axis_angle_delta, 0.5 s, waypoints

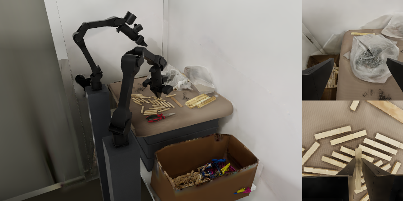R 314 -41 50, 16 9 -98, 49 -87 0, 7. L 354 307 284, 77 0 -64, -1 -100 -1, 86. Camera -164 -1051 632, 34 81 -48, 92 -39 1

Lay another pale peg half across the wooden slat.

right position: 12.3 2.4 -1.4; rotation: 0.06 -0.04 -1.00 26.4; gripper: 0.0
left position: 0.0 0.0 0.0
